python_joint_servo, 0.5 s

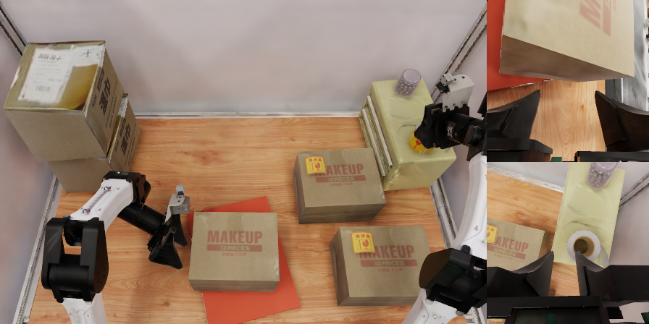R joints -22 120 131 -57 -30 -26, 508 -432 274, 75 23 -62, 29 -96 0, 37. L joints -4 120 81 -80 57 80, 270 159 78, -32 -82 -47, -80 -4 60, 87. Camera -6 -5 1027, 49 1 -87, 0 -100 -1
right.servo_j([-0.376, 2.089, 2.291, -0.989, -0.519, -0.456])
right.gripper.move(0.037)
left.servo_j([-0.068, 2.086, 1.412, -1.405, 1.003, 1.403])
left.gripper.move(0.087)

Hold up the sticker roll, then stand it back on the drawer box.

right.servo_j([-0.387, 2.091, 2.302, -0.989, -0.485, -0.451])
right.gripper.move(0.038)
left.gripper.move(0.088)
